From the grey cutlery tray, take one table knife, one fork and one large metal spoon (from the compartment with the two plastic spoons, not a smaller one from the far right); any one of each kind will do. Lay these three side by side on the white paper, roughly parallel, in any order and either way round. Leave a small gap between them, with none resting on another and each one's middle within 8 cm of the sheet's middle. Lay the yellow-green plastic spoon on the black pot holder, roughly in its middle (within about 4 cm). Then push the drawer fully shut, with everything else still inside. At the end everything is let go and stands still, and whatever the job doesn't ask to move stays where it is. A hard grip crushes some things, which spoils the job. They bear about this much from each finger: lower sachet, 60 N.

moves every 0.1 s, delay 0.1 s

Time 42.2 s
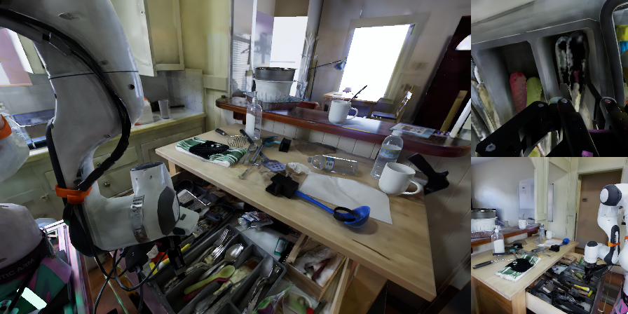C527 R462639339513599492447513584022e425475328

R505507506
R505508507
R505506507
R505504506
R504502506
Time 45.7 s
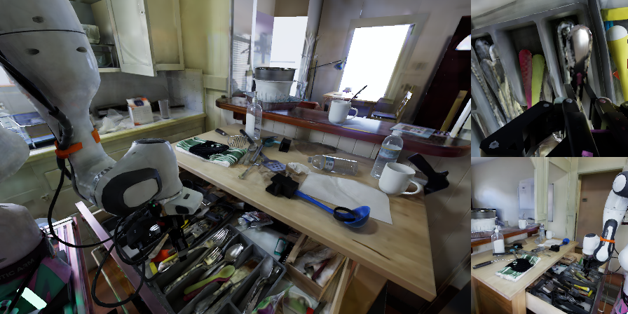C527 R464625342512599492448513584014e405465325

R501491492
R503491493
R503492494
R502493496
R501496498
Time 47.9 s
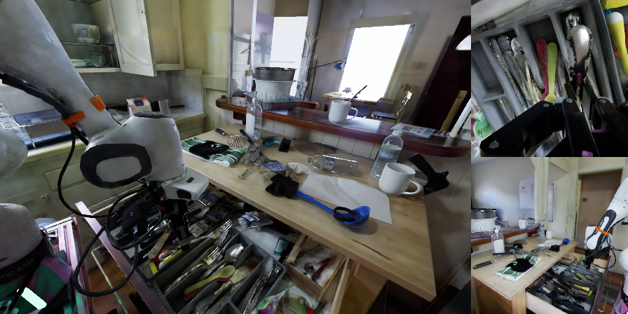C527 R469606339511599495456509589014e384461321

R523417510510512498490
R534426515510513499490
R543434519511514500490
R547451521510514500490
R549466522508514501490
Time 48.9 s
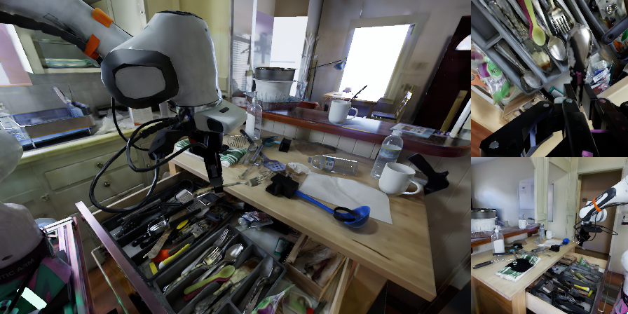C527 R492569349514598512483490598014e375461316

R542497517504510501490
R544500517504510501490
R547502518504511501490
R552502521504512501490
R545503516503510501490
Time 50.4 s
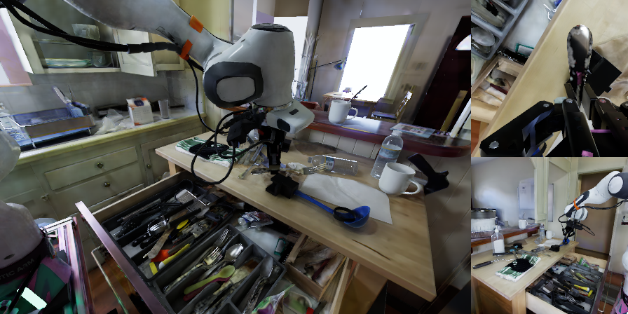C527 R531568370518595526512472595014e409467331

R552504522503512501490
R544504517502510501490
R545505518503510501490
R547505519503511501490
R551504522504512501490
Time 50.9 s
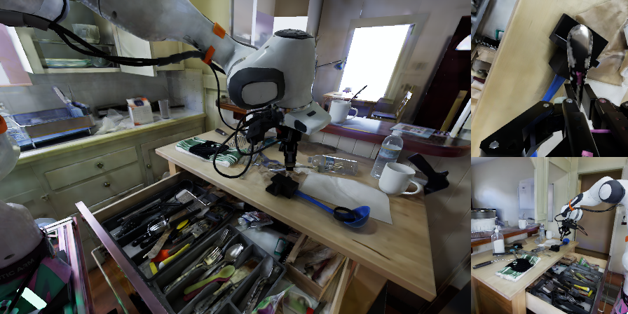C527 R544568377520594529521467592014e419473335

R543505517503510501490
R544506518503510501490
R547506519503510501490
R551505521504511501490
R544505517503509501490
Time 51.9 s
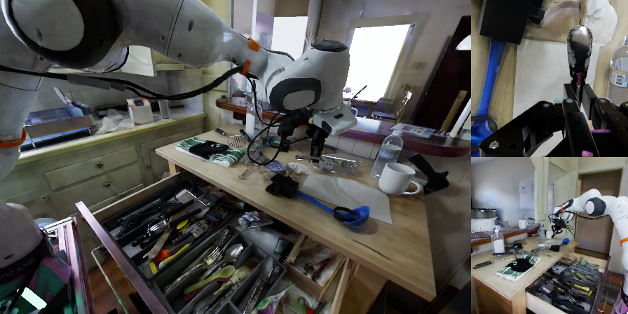C527 R570569392526590535539457582014e438491343

R547517517503509501490
R547518518504510500490
R545528518503509500490
R541537518503508500490
R533534515502506500490
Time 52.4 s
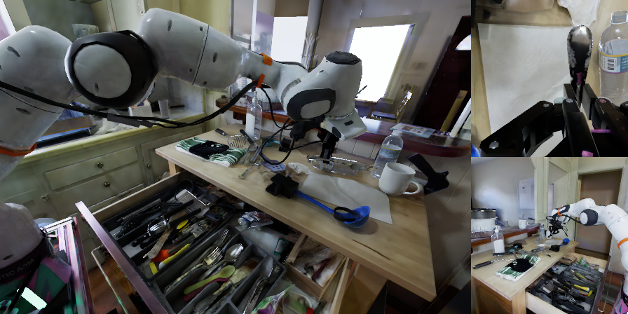C527 R582573398528589537546454576014e448506346

R526537512501505499490
R520536510500504499490
R516534508500503499490e513553501
R513527506
R510523504
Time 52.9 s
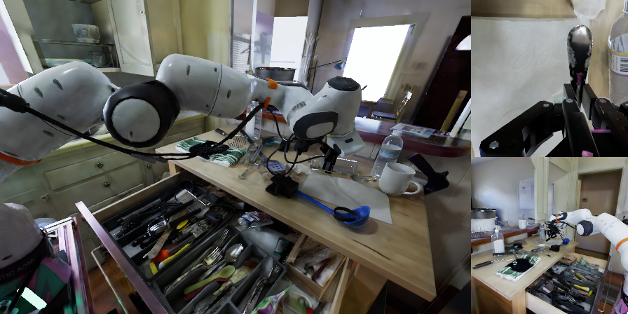C527 R589586402529588537548453574014e454523347

R508520503
R507518503e505531499
R506516502e505529499
R505515502
R505515500e503523499
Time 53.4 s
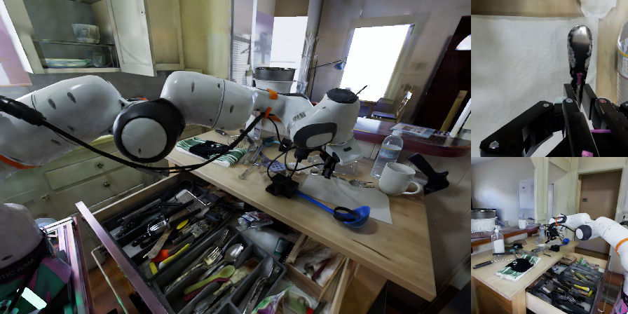C527 R590592403529588538548452573014e455530347

R504515499498502500490e503521500
R504515499498502500490
R504514498498502500490
R504512498498503500514
R503509498497503500512
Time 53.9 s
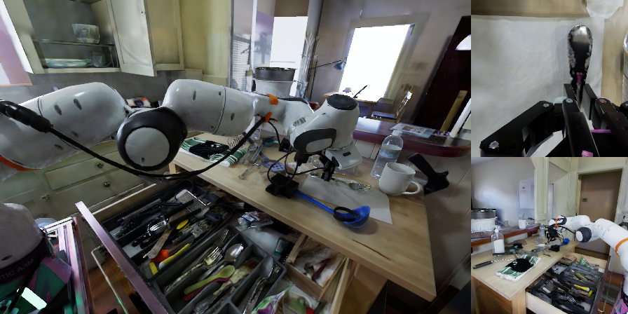C527 R590595404529587539548452573014e456534347

R502507498497502500512e500508501
R502507498497502500500e500506501
R502507496497502500500e500505501
R502507496498502500500e500504502
R501506498
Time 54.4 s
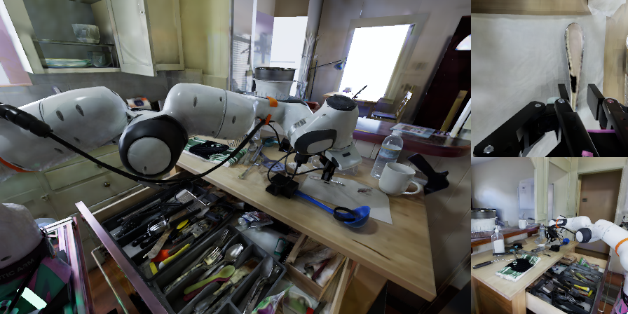C527 R591596403529588538549452573027e456536346

R500503499
hold
R499499502
R499499502
R499499502
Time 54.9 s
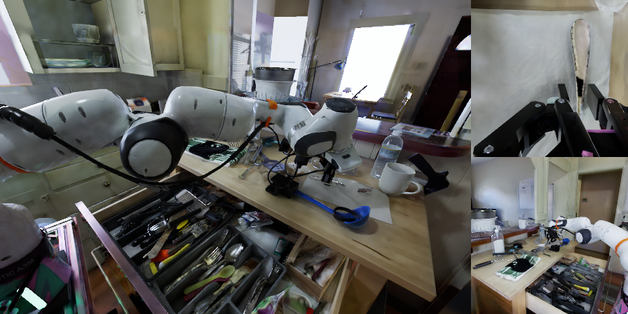C527 R591597403530588536549453573027e456537346

hold
hold
hold
hold
hold
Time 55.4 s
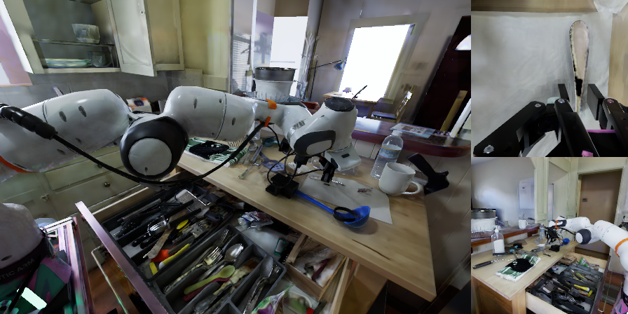C527 R591597403530588536550453573027e456537347

hold
R496489495
R492478490
R484464483499499500500
R475453477498497500500
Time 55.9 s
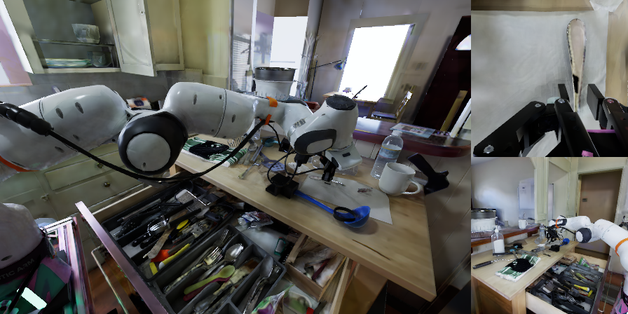C527 R591594402530588537550453572027e456532346

R462451473497494500492
R451454470495491500492
R444467470494488500494
R438481471493486501500
R438490472493485500500
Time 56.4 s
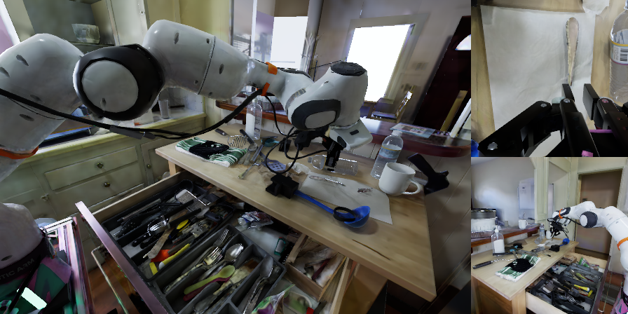C527 R583576393528589536545455577018e449507344

R451496481495489499500
R452498482494488498500
R451499482494486498500
R447499481492483497500
R458498486494486497500
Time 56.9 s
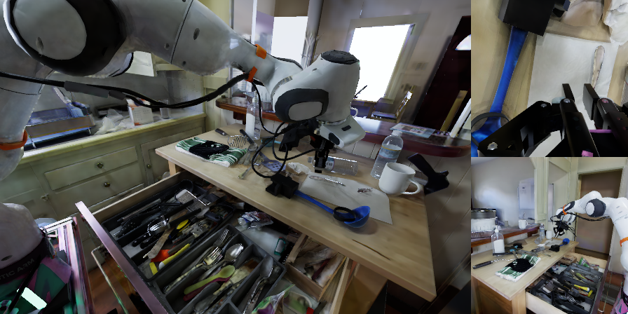C527 R568574384522591534534460585018e439491340

R457497484493486497500
R455497482492484496500
R451498479491482496500
R461498483492486496500
R460496482492485496500
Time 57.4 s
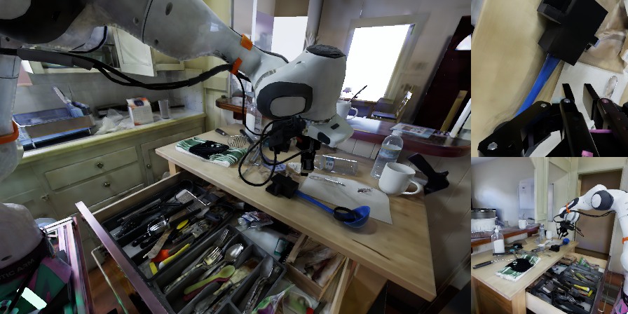C527 R554574378517593532521465591018e430481337

R458496481492484496500
R453497478491482496500
R463497482492485496500
R461497481492485496500
R459498480492483495500
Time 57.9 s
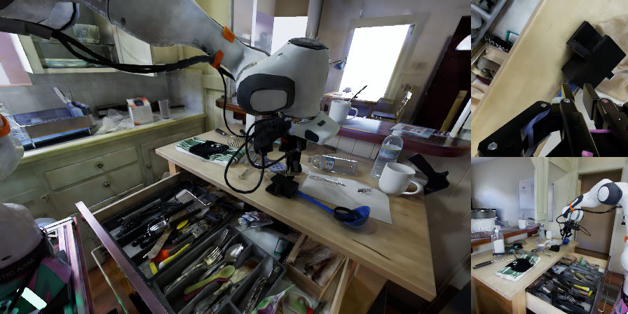C527 R541573372513595528507471595018e421474334

R454499477491481495500
R464498482492485495500
R463500482492485495500
R462503481492483495500
R457507479491481495500
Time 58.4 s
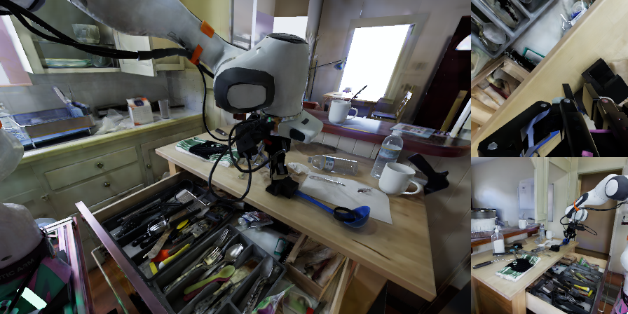C527 R528573366509597524492477597018e412468330

R467505483493485495500
R467508483493485495500
R467511482492483494500
R463516479491481494500
R472512484493485494500
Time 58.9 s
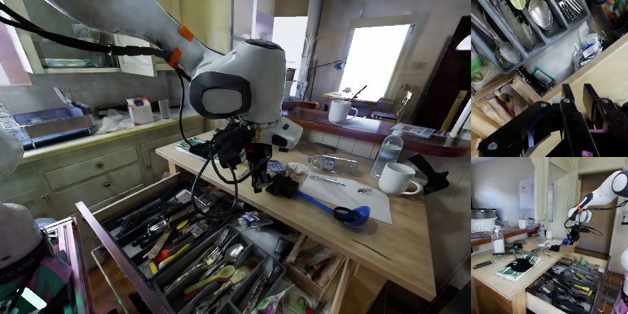C527 R515577360506598519477483596018e404465327

R473516485493486495500
R474520485493485495500
R471526484492483495500
R479520487494486494500
R481523489494487494500
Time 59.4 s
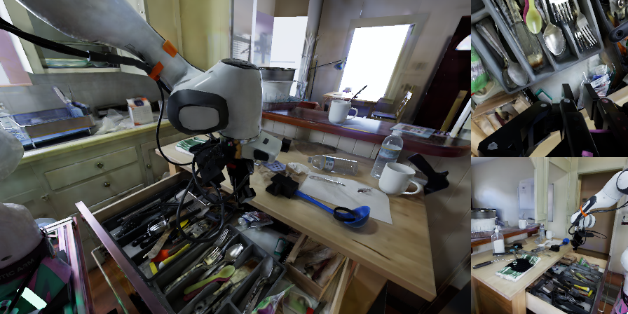C527 R504586354504599514464488593018e400464326

R483526490495487494500
R481532490494486495500
R487525493495488495500
R490529495495489495500
R494534497495489495500
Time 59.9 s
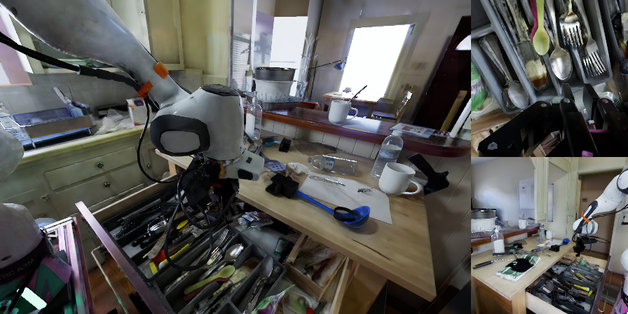C527 R496597350504599511456492590018e400464326

R493542497495488495500
R497533500496489496500
R498534502496490496500
R500531504497490496500
R500530505497490496500
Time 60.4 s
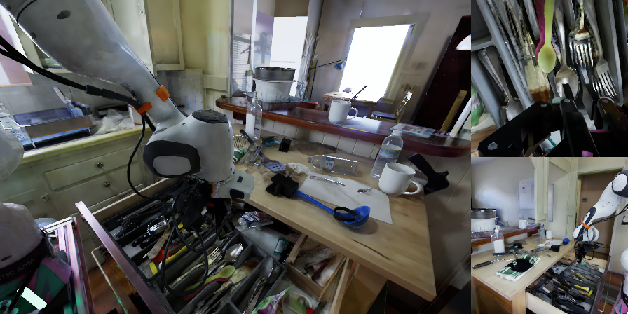C527 R492609347504600508451496587018e405466328

R500528506498491496500
R502524507498492496500
R503520507499493497500
R503516507500493497500
R504513508500493497500
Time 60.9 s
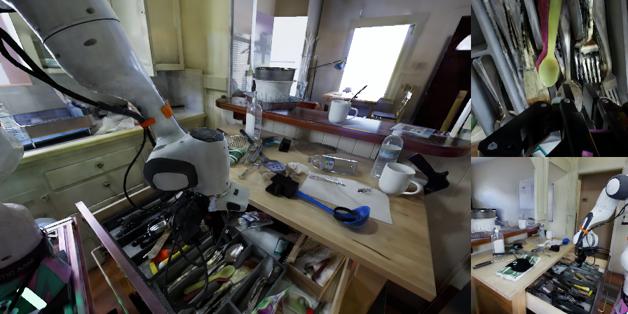C527 R490619346504600505448498585018e412468330

R505511508500493496500
R505510507500494496500
R504510507500494496500
R504509507500494497500
R504506507500494497500
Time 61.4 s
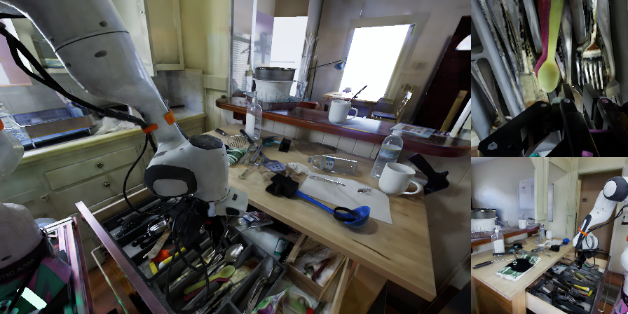C527 R489623346504600505446499584018e415470332

R505504507500494497500
R506501508501495496500
R506501508501495496500
R506500508501495496500
R505501507500495497500
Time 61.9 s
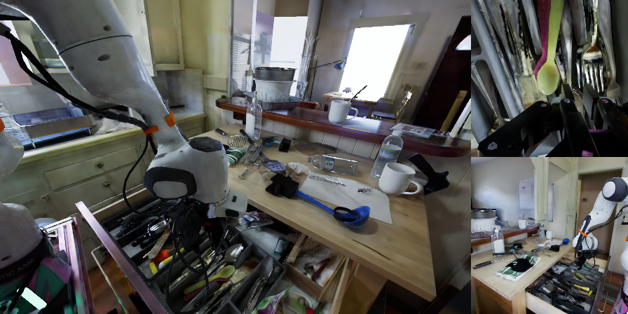C527 R489624347505600505446499584018e416470332

R504501506500496497500
R502501503500497498500
hold
hold
hold
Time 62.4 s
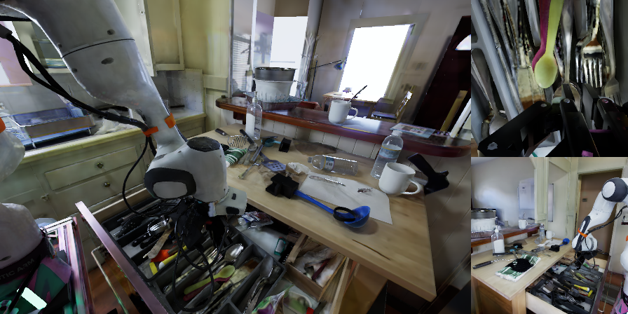C527 R490624348507600505442500582018e416471332

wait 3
R501509501
R502519501500498500500
R502528502
R503533501
R505529501500499501500
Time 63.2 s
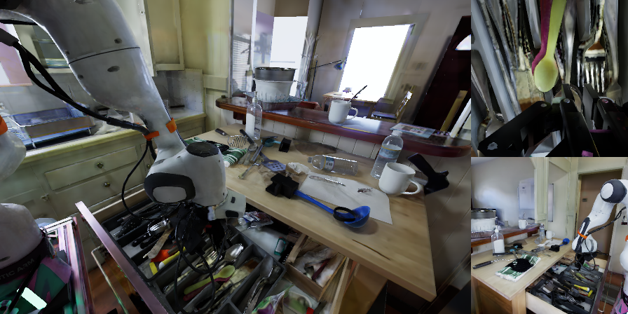C527 R490628348508600505441501581018e419473333

R507525502
R509521503
R509518504
R508514503
R507512503
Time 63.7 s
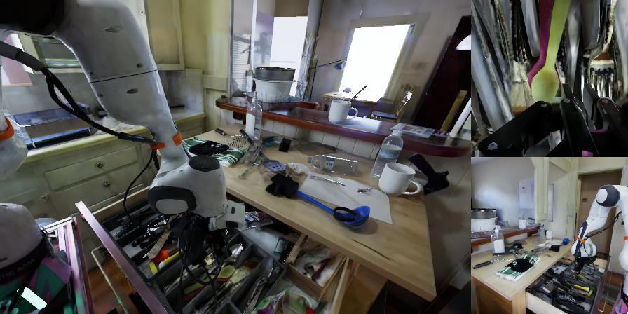C527 R490636348507600505440501580018e426477334

R507511502
R507509502
R507510502
R506511502
R506510502
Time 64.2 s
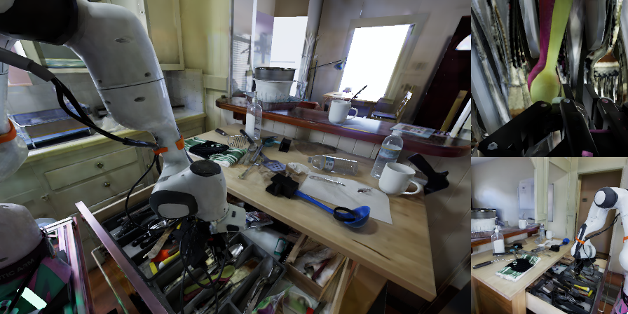C527 R490639348507600505440500580018e429480334

R506508502
R506505502
R506503502
R505502502
R505502502
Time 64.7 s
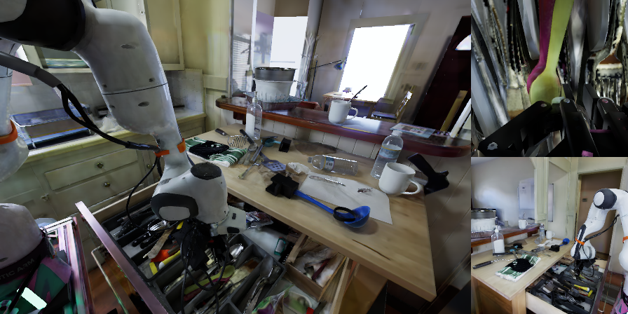C527 R491641349507600505440500580018e431481335

R504502502
R503502501
R501502501
hold
hold
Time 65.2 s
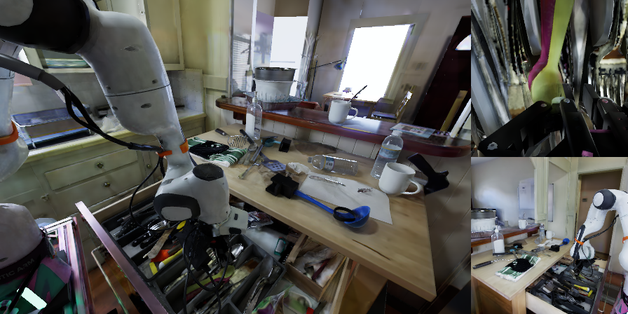C527 R492641349507600505440500580018e432482335

R499499500500500500482
R499499500500500500482
R499499500500500500486
R499499500500500500492
R499499500500500500492
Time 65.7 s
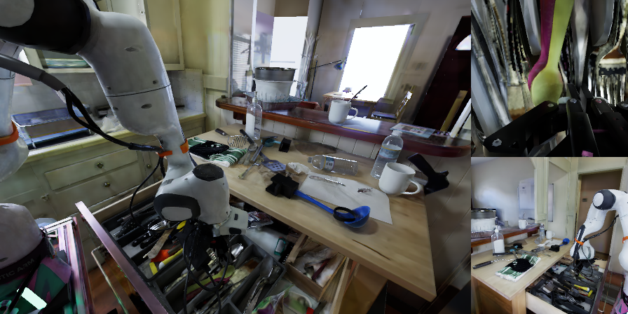C527 R492642349507600505440500580008e432482335

R499499500500500500492
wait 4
R505497504
R510495509
R518493515
R523492521
R523487523
R522483521
R515469513
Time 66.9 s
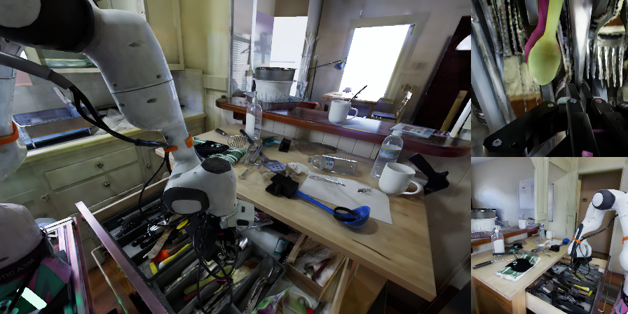C527 R498639355508599507439500579008e431481337

R509454506
R504449500
R500448498
R496462496
R493477495
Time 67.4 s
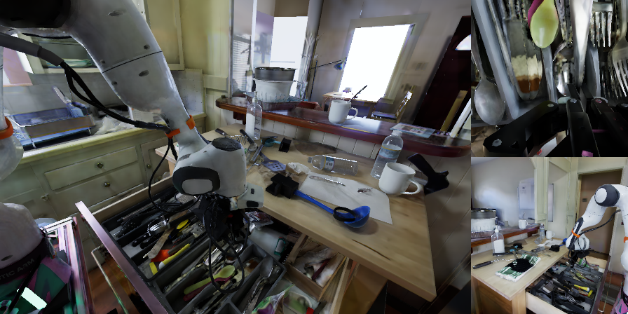C527 R503625359508599507439499579008e424476337

R491490495498501502493
R491496495497501502492
R493497495497501501493
R495496496
R497496498
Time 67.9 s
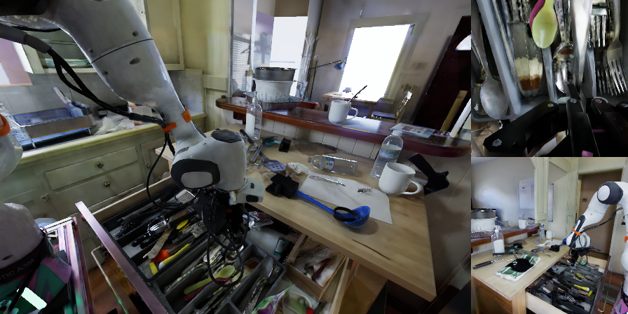C527 R502622358507600506439500580008e421474336

R498496499
R500498500
hold
hold
hold
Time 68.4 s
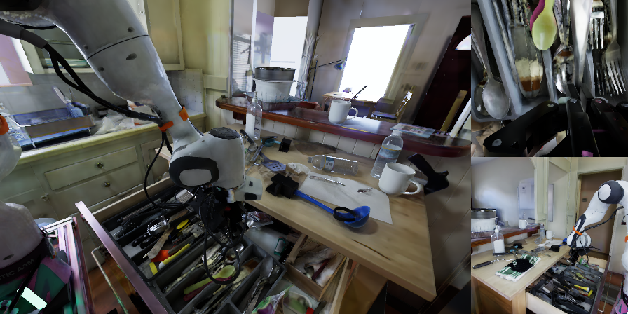C527 R501621357507600505440500580008e419473336

hold
R502489499501502501493
R503477498502504501493
R507456496503507501493
R510439495504509501493
R512427495505511501493
R513421495506512501493
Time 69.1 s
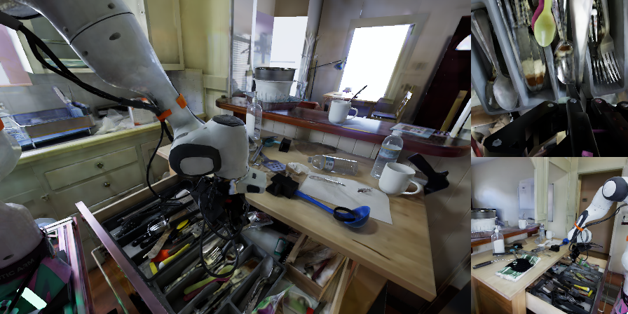C527 R502610356506600507446497584008e413469333

R518422496506515501493
R524425497507516502493
R535433500508519502493
R545440503509521503493
R550456508509521503493
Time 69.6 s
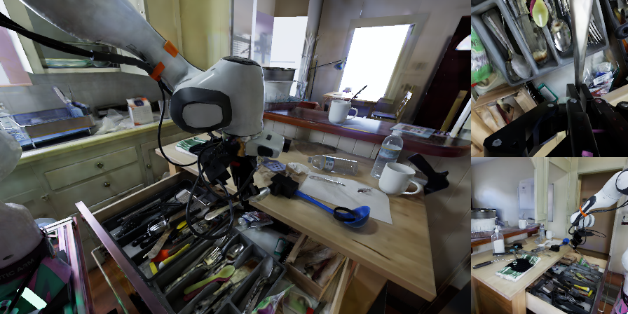C527 R509582354507599513464490593008e401464326

R553469513509520503493
R552481515509517503493
R555491517509516504493
R558497518509516504493
R559499518508516503493
